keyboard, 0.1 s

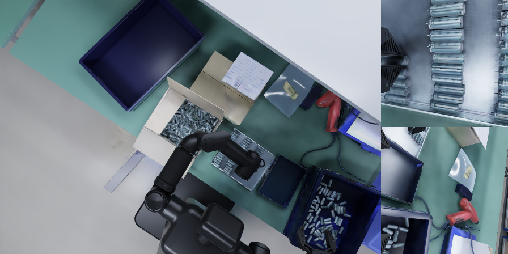R 574 1223 -396, 14 59 79, 98 0 -18, 108. L 368 1493 -102, 36 93 0, 52 -21 83, 13. Camera 1513, 0 100 5, 100 0 0

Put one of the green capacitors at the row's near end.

L> s1 x5
